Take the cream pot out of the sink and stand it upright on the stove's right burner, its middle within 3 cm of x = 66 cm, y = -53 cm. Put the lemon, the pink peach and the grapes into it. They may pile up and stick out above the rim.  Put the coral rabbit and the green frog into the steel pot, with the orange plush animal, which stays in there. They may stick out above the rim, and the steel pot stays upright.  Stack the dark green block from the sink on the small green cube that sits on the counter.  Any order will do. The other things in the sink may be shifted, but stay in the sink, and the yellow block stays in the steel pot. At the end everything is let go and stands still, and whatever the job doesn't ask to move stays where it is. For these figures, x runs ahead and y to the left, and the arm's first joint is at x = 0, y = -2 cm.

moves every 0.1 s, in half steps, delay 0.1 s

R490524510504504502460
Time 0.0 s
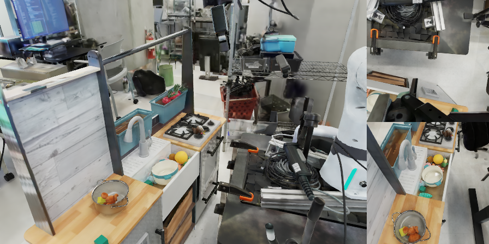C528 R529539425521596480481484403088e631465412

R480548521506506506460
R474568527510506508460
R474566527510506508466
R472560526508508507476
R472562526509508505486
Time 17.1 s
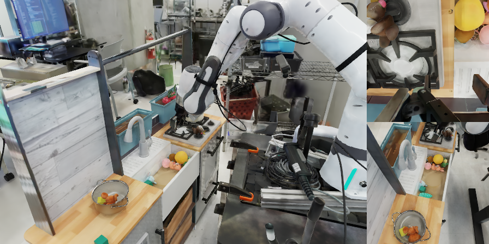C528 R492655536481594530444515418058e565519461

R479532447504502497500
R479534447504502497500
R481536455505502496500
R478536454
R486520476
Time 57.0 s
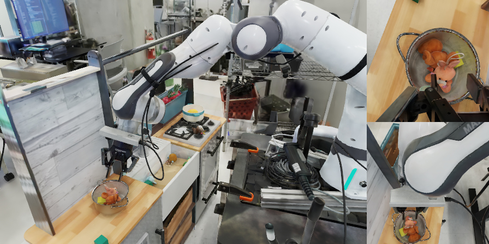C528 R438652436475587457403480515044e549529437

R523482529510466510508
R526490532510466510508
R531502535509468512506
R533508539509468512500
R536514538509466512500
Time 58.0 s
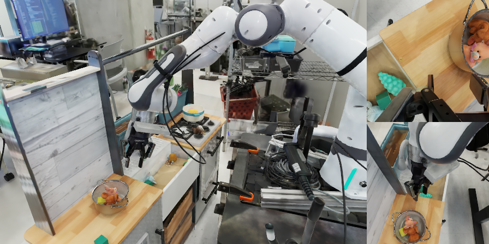C528 R453653455483591462420464451052e554524447

R530530541509466512500
R528532540511466513500
R530536541512468511500
R530538541512468511500
R526538539509466512500
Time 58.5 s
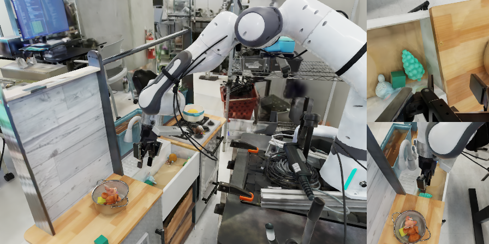C528 R462662466484593466444464426052e557526453

R524538536509468512500
R513524523505482507500
R507524513505484507500
R506524510507478508500
R509530516507480508500
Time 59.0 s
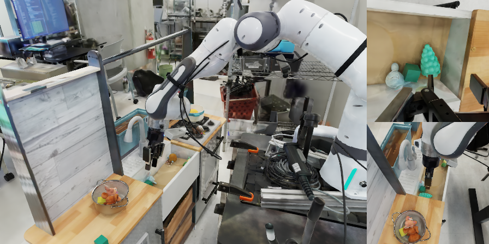C528 R466669472484594469466465413052e558530457

R505518512503490504500
R499512506502496501500
R501514503502496501500
R503522504
R502520505502496501500
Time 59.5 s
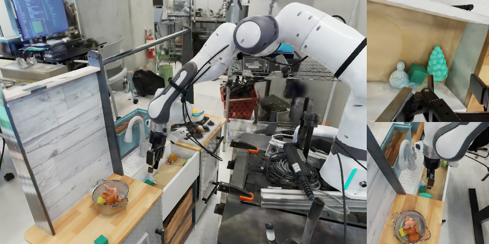C528 R468673474484594471474467409052e559533459

R499516506
R502516505500496500500
R503514504
R501508503
hold
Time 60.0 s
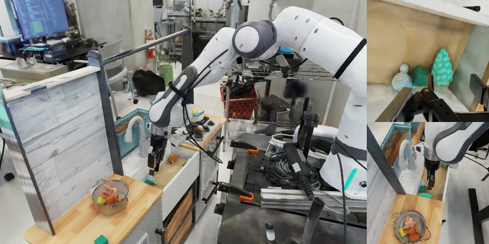C528 R468677475484594471477468408052e558536459

hold
hold
hold
hold
hold
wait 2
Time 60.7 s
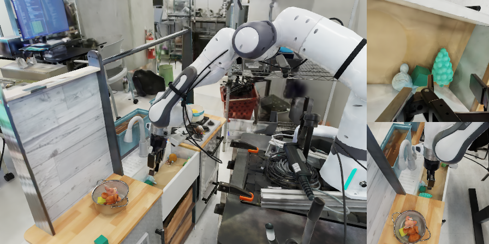C528 R468677475484594471477467408052e558538459

R497526496
R492550493495500497500
R487568486495502497500
R484564484
R486548483
R490540485
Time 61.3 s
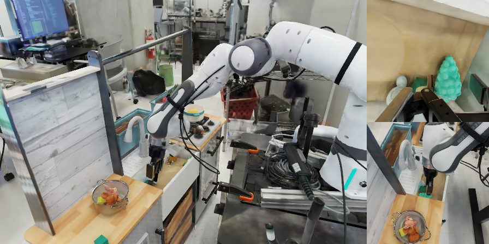C528 R467690471485594468476465409052e557550457

R494532494
R494528494
R496514495498500499460
R496504498498500499460
R499496502500500500460
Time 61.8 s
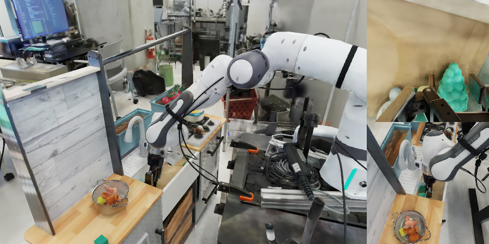C528 R465697469485594468476465409043e556558455

R501498503500500500463
R503500499500500500468
R503500499500500500468
R503500499500500500468
R500500500
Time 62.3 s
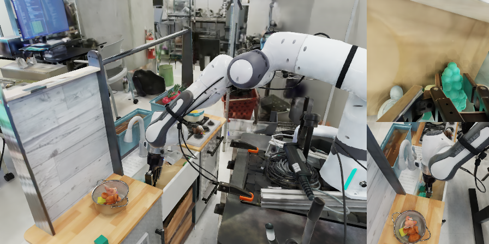C528 R465696469486594468476465409033e556558455

hold
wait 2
R500484500
R503466499
R505446498
R506440497
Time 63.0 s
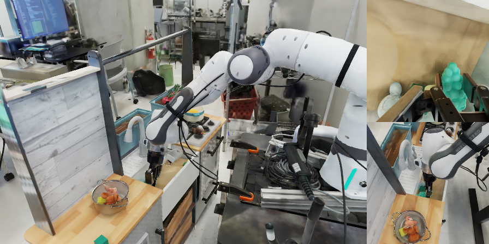C528 R465692469485594468476465409033e556553456

R512432500503504499490
R515422501507506499490
R528416515510508499490
R538420526510510499490
R540440531507508499490
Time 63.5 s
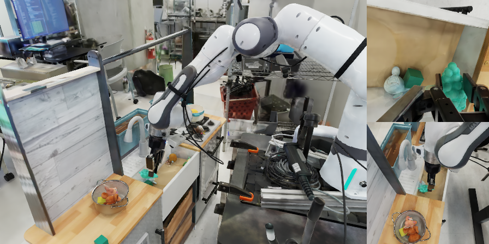C528 R469673471485595473472470409033e558532457

R535452528505506498490
R517476514
R506492506
hold
hold
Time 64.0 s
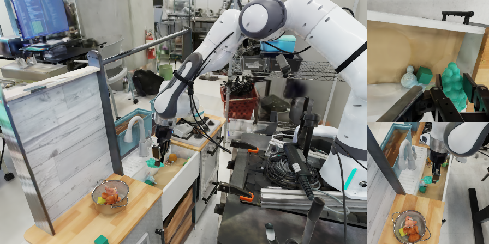C528 R475665476485596477469473409033e561521457

hold
hold
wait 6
R510492524504504500490
R520486547507508499490
R529480559508508498490
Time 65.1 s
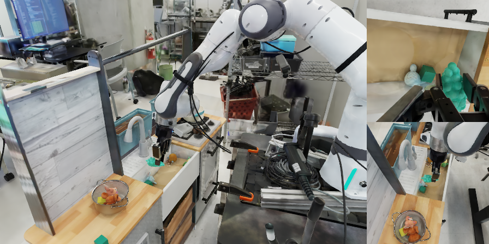C528 R475665479484596479467475409033e561521457

R528478557506508497490
R528480557506508497490
R532480558506508497490
R532480558506508497490
R530478558506508497490
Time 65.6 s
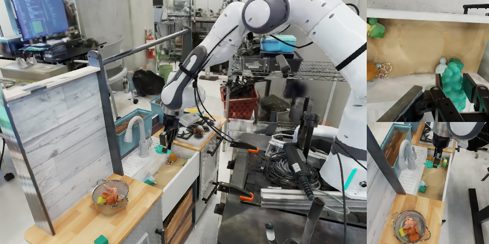C528 R482660495485598486459481411033e564517459

R528478557505508498490
R530478558505508498490
R531480560506508497490
R528480557506506497490
R527480556506506497490
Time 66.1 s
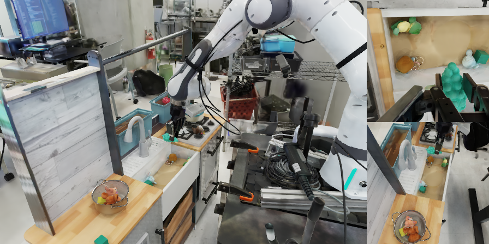C528 R489654511485599493453487413032e568513461

R527480558505508498490
R529480559505508498490
R527478558505506498490
R530478558505506496490
R528478557505506496490
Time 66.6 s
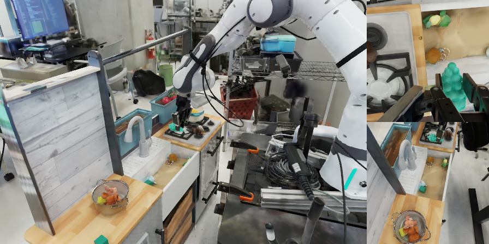C528 R496649527486599500447493415032e571512463

R527480558505506496490
R527480558505506498490
R529482559505506498490
R529482559505506498490
R527482558504506497490
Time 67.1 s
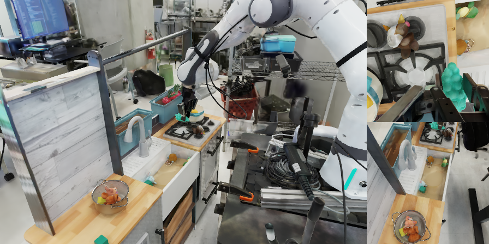C528 R503644542488599506442498418032e573512466

R526482560504506497490
R528484561504506497490
R528484561504506497490
R526484560504506497490
R525486562504506497490
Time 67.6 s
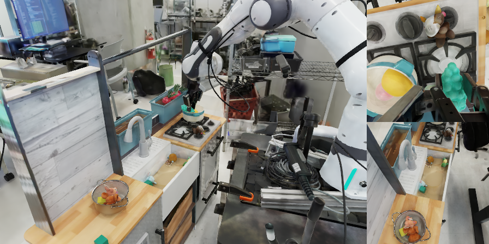C528 R510639558490599510438502421032e576514469

R527490563505506498490
R527492563506508497490
R529494564506508497490
R525494562506508497490
R526502565508510498490
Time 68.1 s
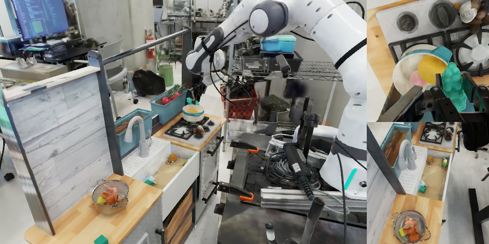C528 R517636574492598516434507426032e577519473

R528510565509512496490
R521528557506510497490
R516536545504508497490
R510528531
R503524515
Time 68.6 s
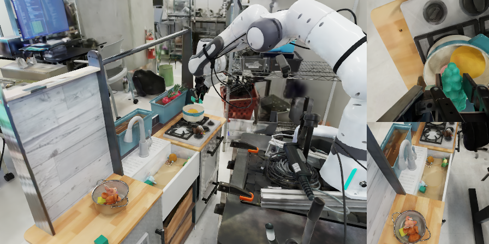C528 R522641588495597522428512431032e578531478

R500524504
R500530504
R502526505
R502514505
R501512503
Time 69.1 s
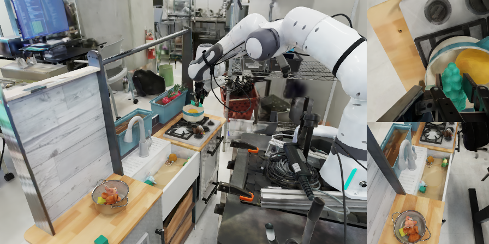C528 R522647589496597523428513432032e578538479

R501514503
R501518503
R503516504
R500510504
R501506503502502501514
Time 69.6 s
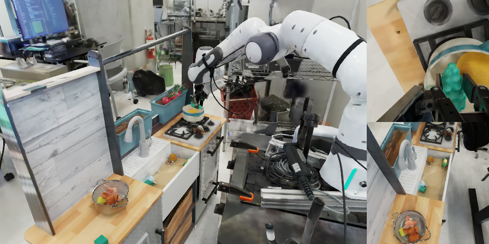C528 R522650590496597523428513432032e578541479

R502502501500502500510
R504502500500500500510
R504500500
R504500500
hold
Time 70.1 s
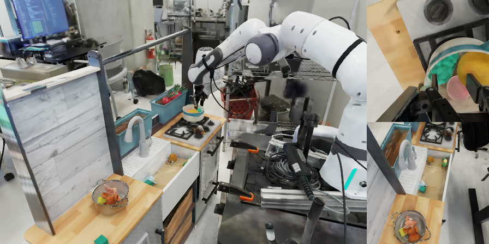C528 R522650590496597523428513432042e578542479

hold
hold
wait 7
R500476496
R500450491
R502432480497494496500
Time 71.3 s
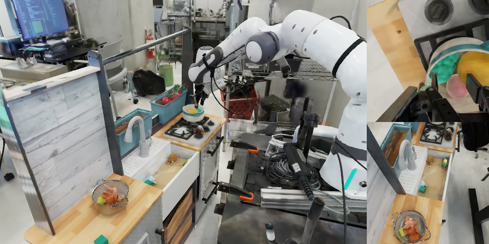C528 R522648590495597523428513432042e578539479

R503434474495486493500
R497458460492480489500
R488472448491478488500
R481494435492480489500
R482506438494482490500
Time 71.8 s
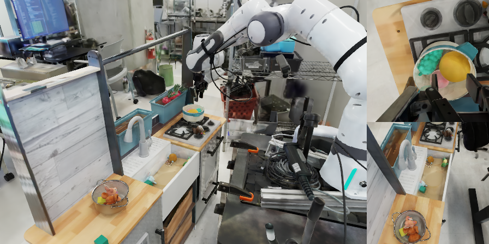C528 R520635580500598517440514421042e577525475

R483518439495486493500
R482522442495488493500
R482524442495488493500
R481526444495486493500
R481528444494486494500
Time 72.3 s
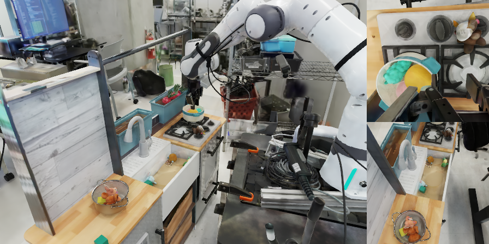C528 R514640564505599513452514413042e573521470

R482528445495486493500
R482526445495486493500
R480526446497486494500
R481528446495488493500
R483530447495488493500
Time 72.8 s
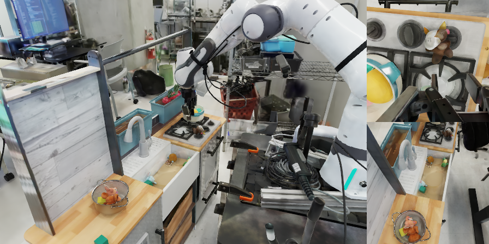C528 R509647549510599509465512407042e568521466

R479530447495486493500
R479530447495486493500
R480530448495486493500
R480532448495486493500
R480532448495486493500
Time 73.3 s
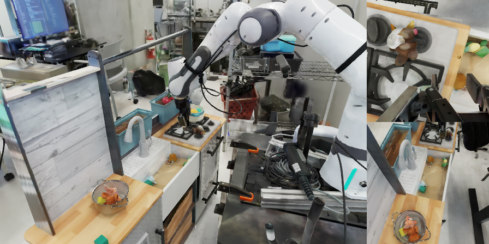C528 R504655534515599506478509403042e564523462

R479532447495486493500
R479534452495488493500
R480536453495488493500
R488524475496492495500
R493522480497494496500
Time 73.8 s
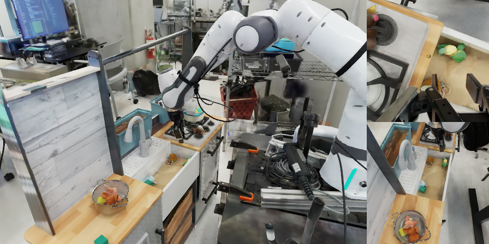C528 R498664521520598504490506401042e560528458

R496524482496492495500
R492532473496490495500
R492522486499494497500
R498514495499498497500
R502514496
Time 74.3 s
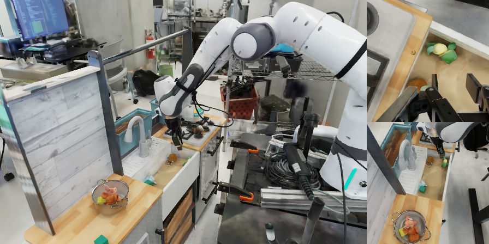C528 R497669515523597503496504400042e558533457

R501520494499498497500
R498516495
R497514496500498500500
R497514496
R497516496498498499500
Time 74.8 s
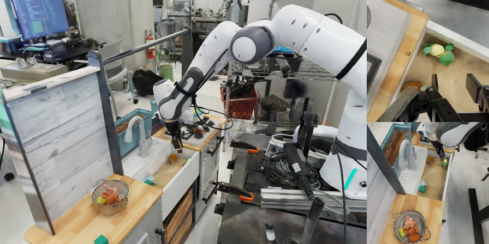C528 R497673514524597502497503400042e557535457

R498512499
R499504502
hold
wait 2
R503526499499496490500
R506552497498494483500
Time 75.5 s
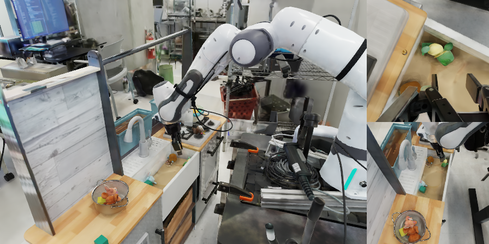C528 R497675513525597502499502400042e557538457

R509572500498496483500
R511570504499498490500
R517550507
R513540505
R509532500
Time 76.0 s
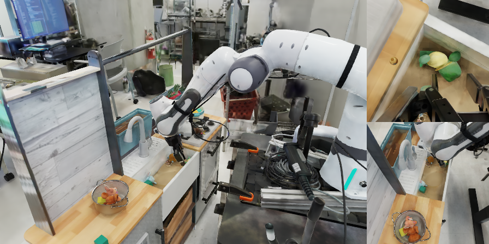C528 R501690512534594501501500400042e557556457

R508530502
R505518503502500501460
R501506503502500501460
R497498501500498500462
R500498500501500498472
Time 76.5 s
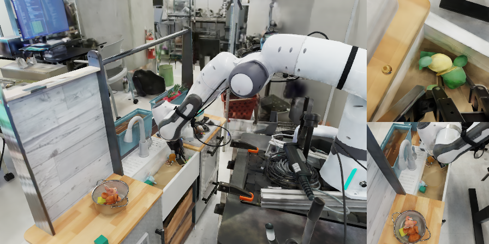C528 R502695513534594501502501400025e557560457

R500500500501500498479
R500500500500500500479
R500502500500500500479
hold
hold
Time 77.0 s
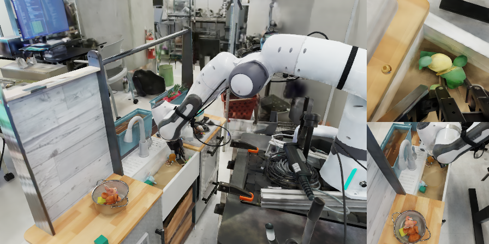C528 R502695513534594501502501400021e557559457

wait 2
R494484499
R491466500
R487446500
R489440499
R486430497499498502490
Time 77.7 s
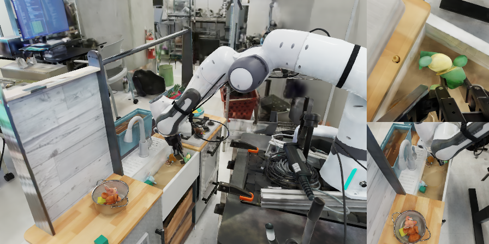C528 R500687513534594502502501400021e556553456

R482420495498494504490
R478412486496492507490
R475416475495492509490
R479434468495492509490
R482446465496492507490
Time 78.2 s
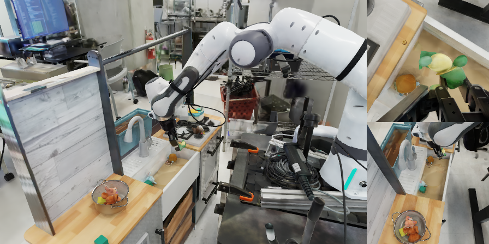C528 R493667510529596501507499400021e556536455

R492474477498496504490
R500492491
R504504502
hold
hold
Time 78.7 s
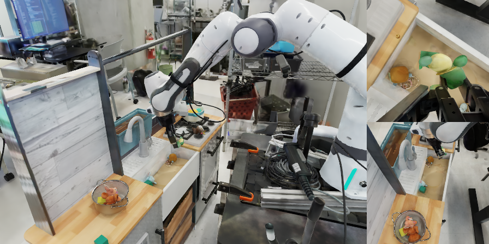C528 R492662507527596501510498401021e556528453

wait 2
R502480480498496504490
R503462461497494505490
R506446444497494505490
R507448442497494505490
R501456444497494505490
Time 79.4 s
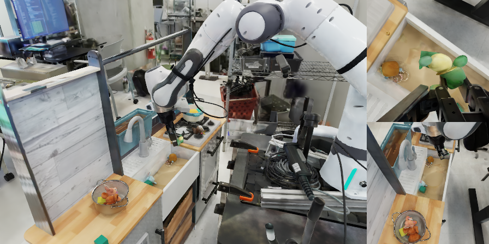C528 R492654499524597500514496401021e558518451

R501456444497494505490
R495456443495494504490
R493458442494494506490
R489462441496492507490
R487464440496492507490
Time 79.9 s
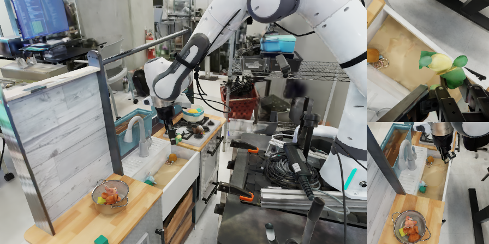C528 R490643484519598498520494402021e562506445

R480468437496492507490
R475472441496492507490
R470478442496492507490
R468480442494492506490
R461486442494492506490
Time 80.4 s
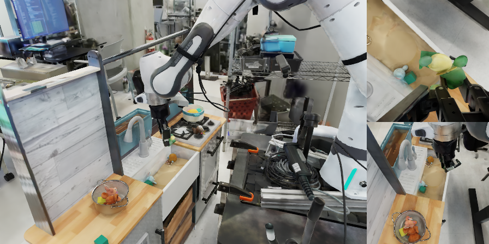C528 R483636469513599496528492404021e564499440

R459488446496492507490
R453496449496492507490
R450502450495492509490
R445510454494492506490
R444512456495494504490
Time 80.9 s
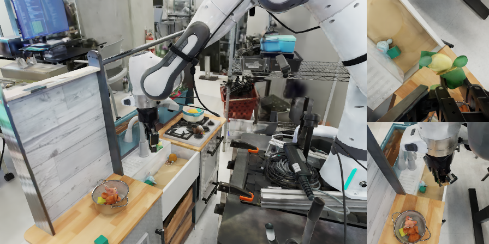C528 R471634455507599493536491407021e561501437

R443514458496494503490
R444514460498496504490
R445514459498496504490
R443516458498496504490
R444520460495494504490
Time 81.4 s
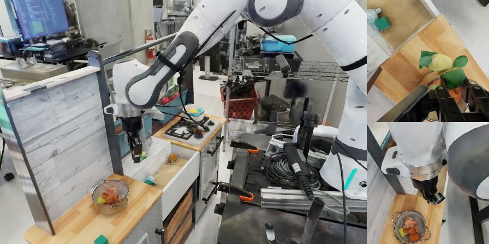C528 R457638443503599490542490410021e555510435

R445522463495494504490
R447528464495494504490
R446530461497492505490
R455540466497492505490
R465542476498494504490
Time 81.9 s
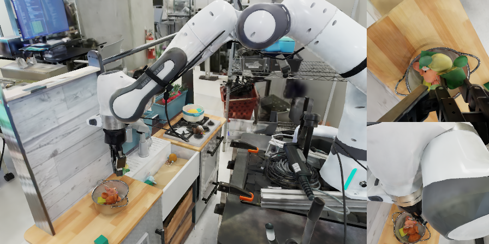C528 R443645433499599487548489413021e549523432

R477532488
R487528495
R497526501
R500530504
R498524504
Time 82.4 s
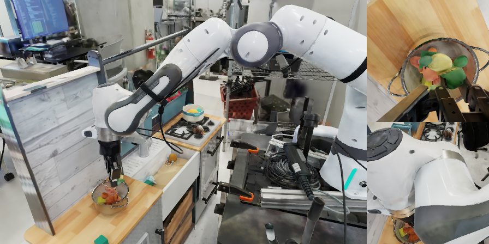C528 R439654430498599486549489414021e546534430

R497514501
R497512501
R499514502
R499516502
R499514502
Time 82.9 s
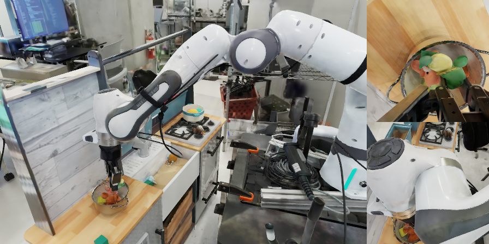C528 R439658430498599486549489414021e546538430

R498512504
R498508504499500502519
R499502502499500502519
R502498501500500500519
R503498499500500500510
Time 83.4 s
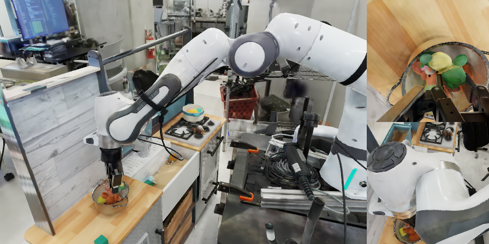C528 R439660431497599486549489414035e545539430

hold
hold
hold
hold
hold
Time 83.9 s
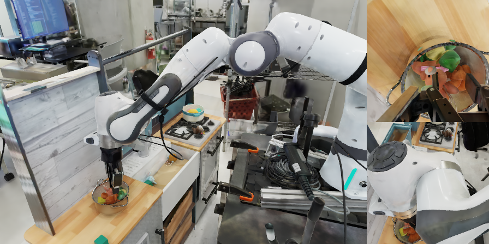C528 R439660431497599486550489414040e546539431

hold
hold
hold
hold
hold
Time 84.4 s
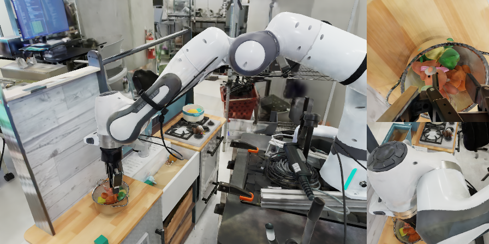C528 R439660431497599486549489414040e546539431

hold
hold
hold
hold
hold
